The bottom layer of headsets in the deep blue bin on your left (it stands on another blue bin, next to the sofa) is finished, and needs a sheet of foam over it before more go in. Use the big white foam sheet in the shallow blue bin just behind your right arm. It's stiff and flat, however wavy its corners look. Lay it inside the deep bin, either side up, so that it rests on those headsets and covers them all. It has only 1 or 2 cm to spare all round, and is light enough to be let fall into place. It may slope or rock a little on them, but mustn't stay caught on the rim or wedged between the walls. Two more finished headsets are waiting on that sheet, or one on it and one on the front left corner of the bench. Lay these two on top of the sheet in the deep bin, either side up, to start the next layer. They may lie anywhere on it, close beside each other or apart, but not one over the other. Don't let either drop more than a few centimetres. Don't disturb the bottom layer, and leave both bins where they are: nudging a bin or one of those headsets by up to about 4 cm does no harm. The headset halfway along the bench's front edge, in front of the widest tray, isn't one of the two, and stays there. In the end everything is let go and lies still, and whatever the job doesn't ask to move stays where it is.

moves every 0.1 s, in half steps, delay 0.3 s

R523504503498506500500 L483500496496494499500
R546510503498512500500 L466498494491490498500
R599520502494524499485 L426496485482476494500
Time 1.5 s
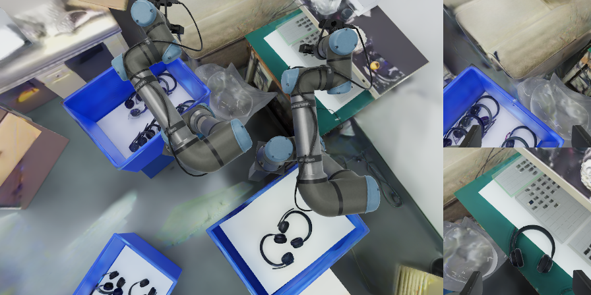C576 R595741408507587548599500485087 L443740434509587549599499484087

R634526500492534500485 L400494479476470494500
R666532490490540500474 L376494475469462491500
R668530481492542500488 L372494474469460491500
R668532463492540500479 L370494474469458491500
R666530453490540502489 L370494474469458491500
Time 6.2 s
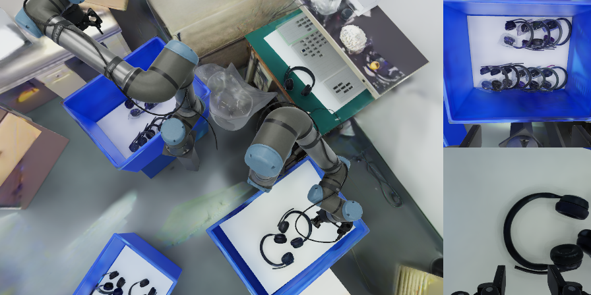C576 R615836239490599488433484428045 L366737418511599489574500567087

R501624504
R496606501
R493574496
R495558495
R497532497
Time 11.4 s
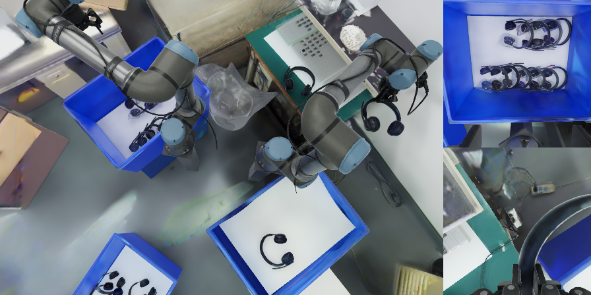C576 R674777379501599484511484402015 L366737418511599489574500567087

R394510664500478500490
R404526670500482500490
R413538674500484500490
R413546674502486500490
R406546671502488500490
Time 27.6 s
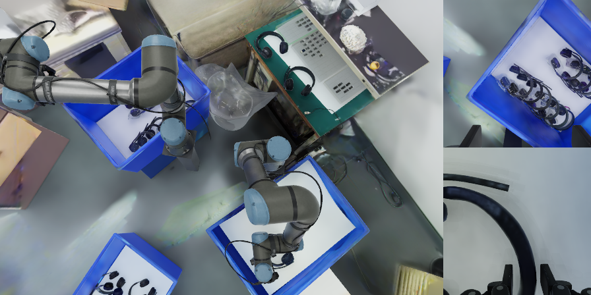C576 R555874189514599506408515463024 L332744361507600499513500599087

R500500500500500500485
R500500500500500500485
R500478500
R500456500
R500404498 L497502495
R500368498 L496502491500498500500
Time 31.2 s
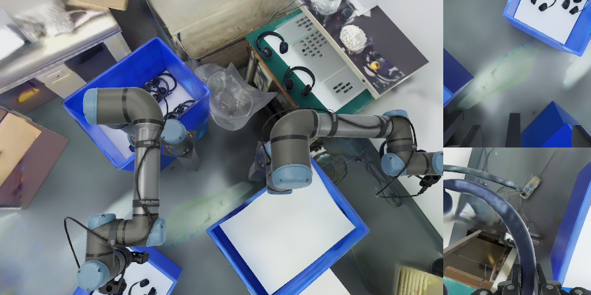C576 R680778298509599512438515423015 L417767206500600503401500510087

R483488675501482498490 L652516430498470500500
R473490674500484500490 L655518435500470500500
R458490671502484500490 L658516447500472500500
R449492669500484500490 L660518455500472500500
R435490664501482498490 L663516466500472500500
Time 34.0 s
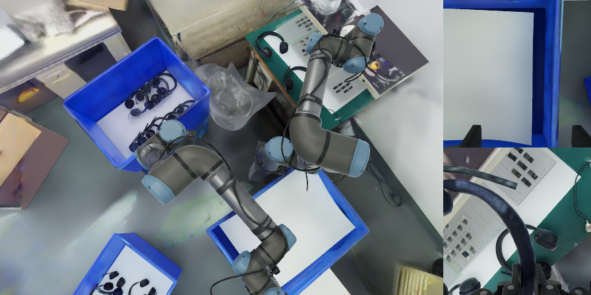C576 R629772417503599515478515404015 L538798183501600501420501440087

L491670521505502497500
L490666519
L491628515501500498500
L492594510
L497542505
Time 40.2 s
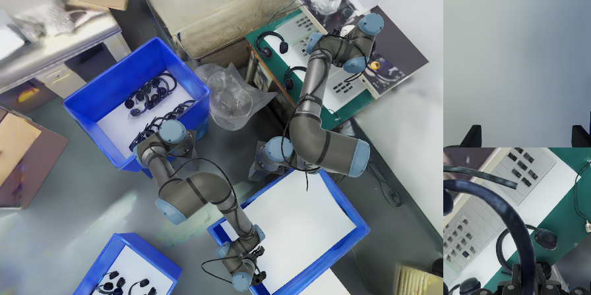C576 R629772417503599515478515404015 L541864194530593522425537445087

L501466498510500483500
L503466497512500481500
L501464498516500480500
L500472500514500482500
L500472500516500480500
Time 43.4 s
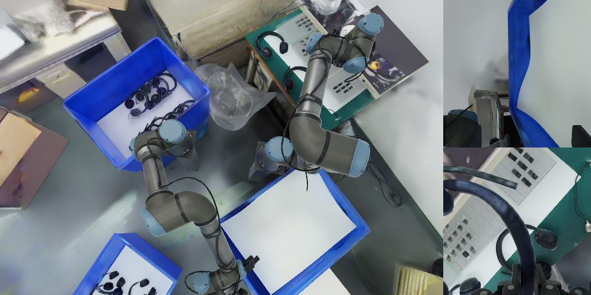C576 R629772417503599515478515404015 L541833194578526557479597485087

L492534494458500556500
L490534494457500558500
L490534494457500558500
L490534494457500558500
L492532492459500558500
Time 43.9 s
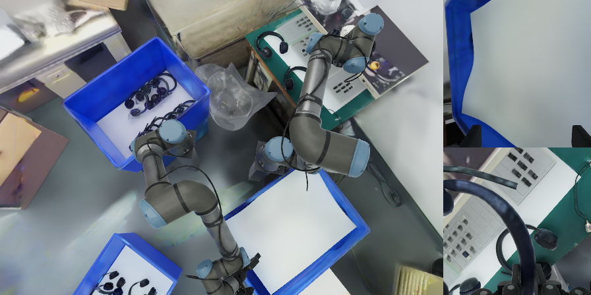C576 R629772417503599515478515404015 L540841193560566544447575461087

L492530492460500555500
L492530492460500553500
L493522496469500541500
L495514497478500528500
L498504499491500513500
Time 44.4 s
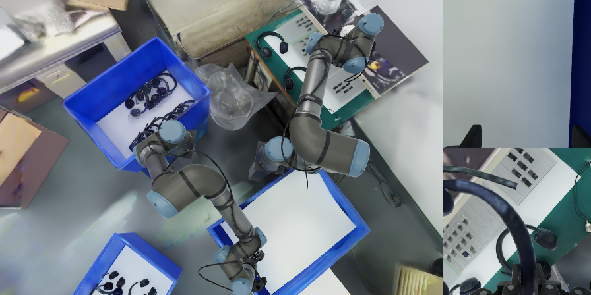C576 R629772417503599515478515404015 L537849191522596517422527443087

L500500502497500505500
hold
hold
hold
hold
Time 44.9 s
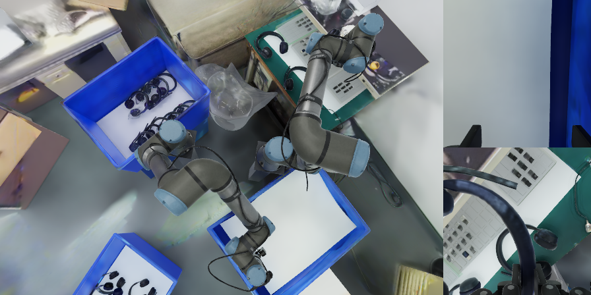C576 R629772417503599515478515404015 L536852190505600504420507441087

hold
L500514500
L500528500
L500566500
L496592501
L497604503
L497596503501500498500
L499578502505500495500
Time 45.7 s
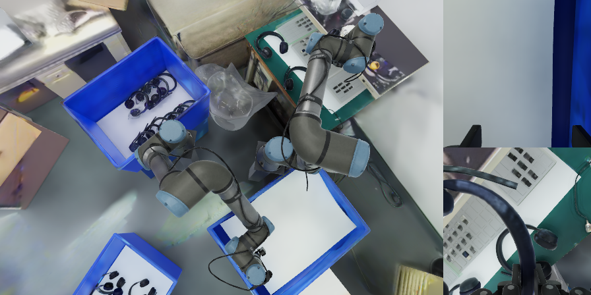C576 R629772417503599515478515404015 L537858190506600504420507441087

L499564502506500492500
L501544504507500494500
L503534505505500495500
L506520507
L508512506
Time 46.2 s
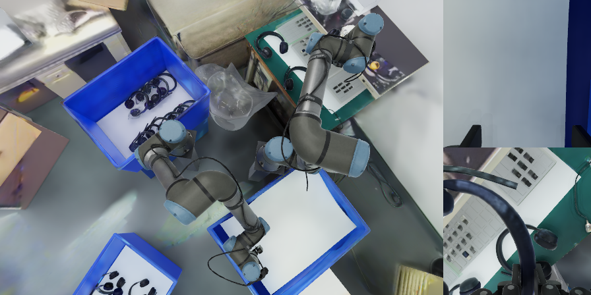C576 R629772417503599515478515404015 L537876190510599507420512441087

L506506507
L506506507
L503506503
L501506504
L500506502
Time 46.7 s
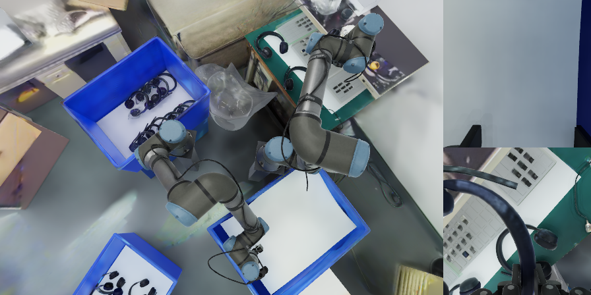C576 R629772417503599515478515404015 L538878191511599508420514441087

L500506502
L500506502
L500504502
hold
hold
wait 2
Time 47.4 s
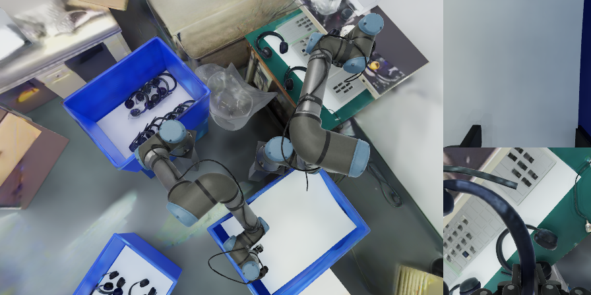C576 R629772417503599515478515404015 L539879192511599508420514441087

hold
L504500501501500498500
L507502504
L512500507503500495500
L512500507
L510498508503500495500
L505498505
L505494505
L503490503503500497500
L503482505505500495500
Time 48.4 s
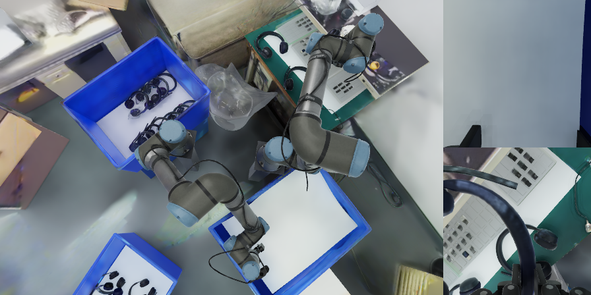C576 R629772417503599515478515404015 L541879193514598510421517442087

L505474503505500495500
L504468501502500493500
L504464501504500493500
L504462501506500490500
L504462501506500492500
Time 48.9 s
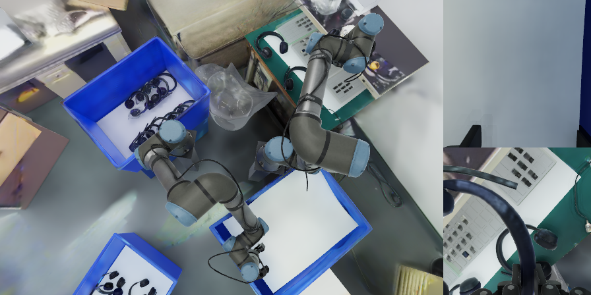C576 R629772417503599515478515404015 L542876194517598513421521442087

L504470499504500493500
L502468500504500493500
L502466500508500490500
L504464499507500488500
L504466499507500488500
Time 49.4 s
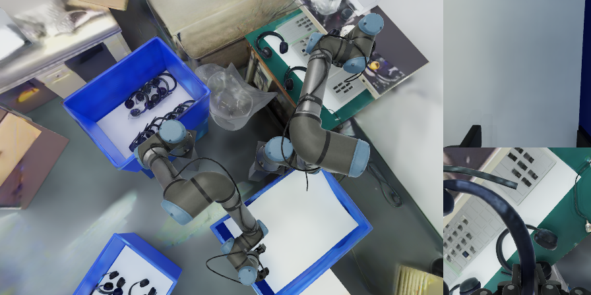C576 R629772417503599515478515404015 L543870195522596517423528443087

L504464499509500485500
L502466500509500487500
L501464498511500485500
L502464500510500483500
L502464500510500483500
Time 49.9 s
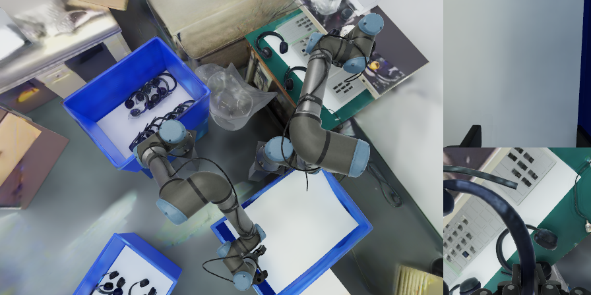C576 R629772417503599515478515404015 L543863195531592523426539445087

L502464500512500483500
L502462500514500480500
L501466498514500480500
L500472500516500480500
L500470498519500477500
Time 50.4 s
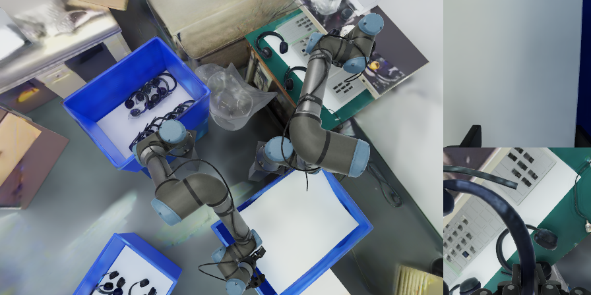C576 R629772417503599515478515404015 L544855196544584533433555450087

L498472499516502480500
L497472497515502478500
L496472499517500477500
L497474497515500478500
L497474497515500478500
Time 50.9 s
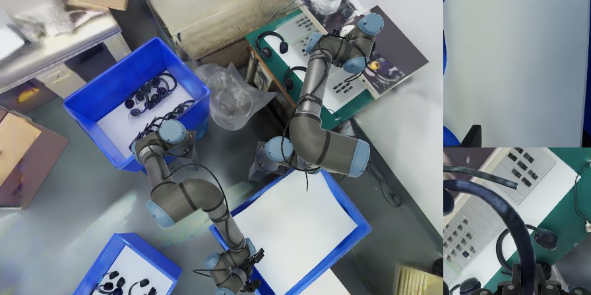C576 R629772417503599515478515404015 L545849196556572542442570458087

L495472497519500475500
L495476495516500480500
L497474497516500480500
L497472497515500478500
L495474497515500478500
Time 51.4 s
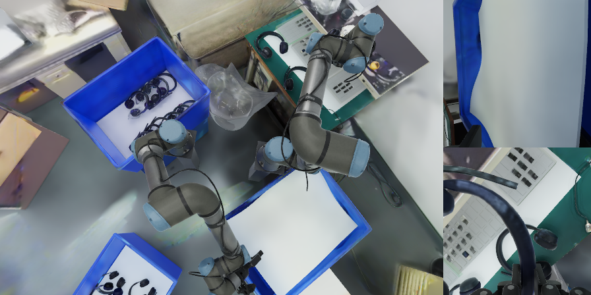C576 R629772417503599515478515404015 L544843196568554550457584468087

L495474497514502480500
L495472497516502480500
L497470495516500480500
L497478497513500485500
L497482497509500487500
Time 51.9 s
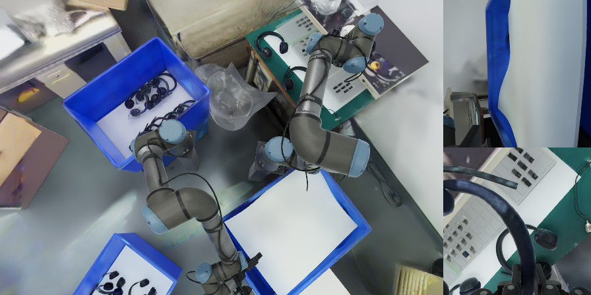C576 R629772417503599515478515404015 L544837196575536555471593479087

L496490499504500493500
L497494497
hold
hold
hold
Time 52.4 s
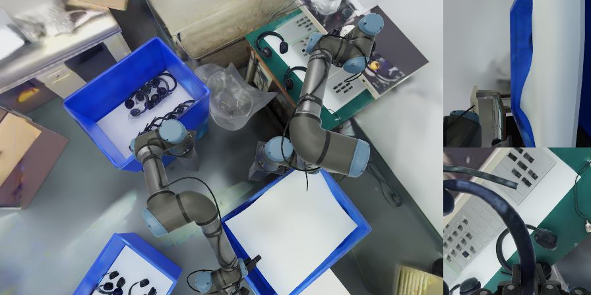C576 R629772417503599515478515404015 L544833195578523558482597487087

L498500499500500500493
L498500499500500500493
L500502500499500502476
L500506502499500502483
L500508502499500502464
L502506501499500502479
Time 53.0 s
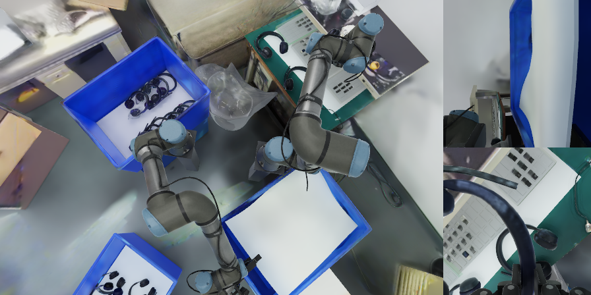C576 R629772417503599515478515404015 L544833195578523558482597486080

L502506501497500503462
L503506503497500503477
L503504503497500503464
L503506503499500502479
L502504501499500502476
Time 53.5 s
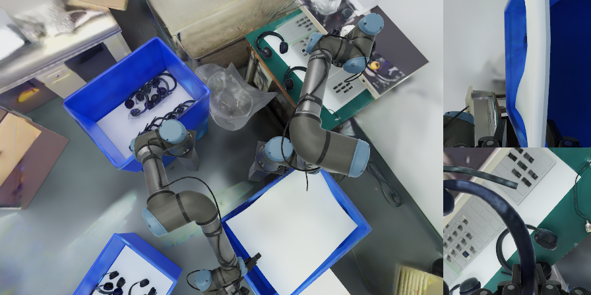C576 R629772417503599515478515404015 L544835195578526557479597484027

L502502501500500500491
L500502502500500500494
L502500501500500500495
L502500501500500500495
hold
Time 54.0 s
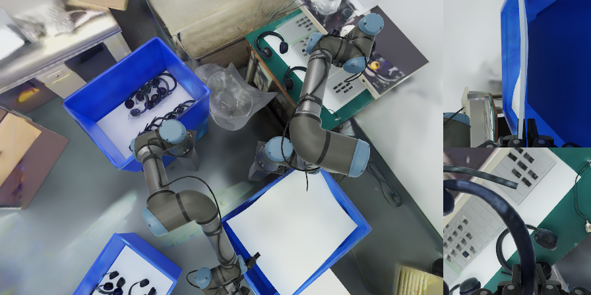C576 R629772417503599515478515404015 L544836195578527557478596484005

hold
hold
L497488497
L492478494
L484456485503500495495
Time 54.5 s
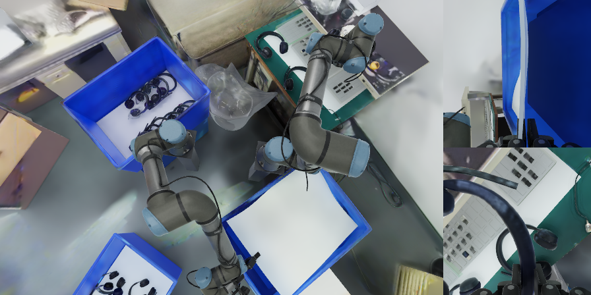C576 R629772417503599515478515404015 L544836195578527557478596484005

L476440479504500493495
L465426467506504490495
L456426463506506490495
L431432453504512491495
L411440448502516493495
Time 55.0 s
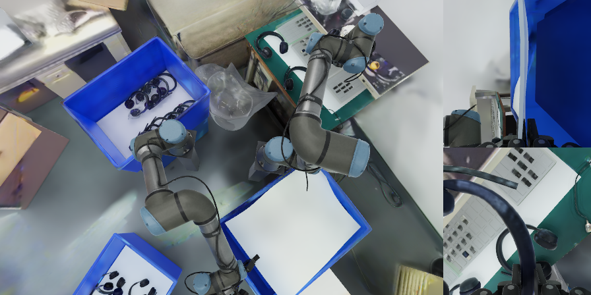C576 R629772417503599515478515404015 L541827193578523558481597487005

L378462448503524497495
L362470450501528498495
L345484458500530498495
L342486461498530500495
L340486469500532500495
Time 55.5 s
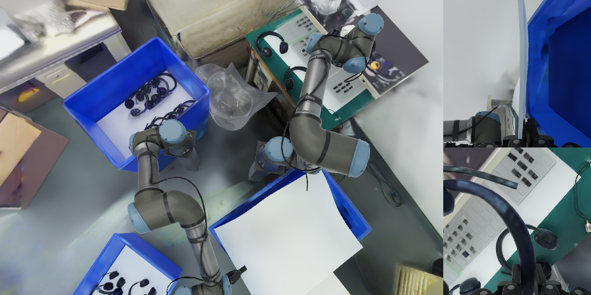C576 R629772417503599515478515404015 L522816183586518548484598492005

L339484474500532500495
L338484484500532498495
L337486489498532500495
L335486499500534500495
L337484505500534500495
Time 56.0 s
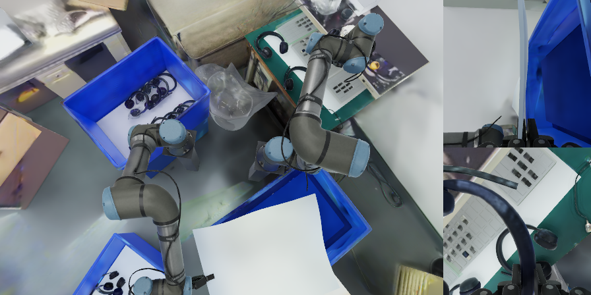C576 R629772417503599515478515404015 L482812175596517524483598496005

L337484515500532500495
L338486519500532500495
L335490526500532500495
L333494531500532500495
L334496537498530500495
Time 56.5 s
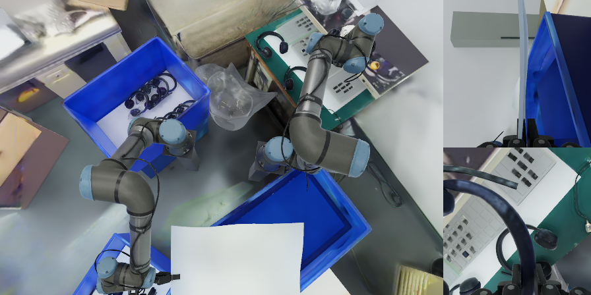C576 R629772417503599515478515404015 L449809177598517501483598500005

L333496543498530500495
L338496554500530500495
L340496562500532500495
L345498571500532500495
L345498575500532500495
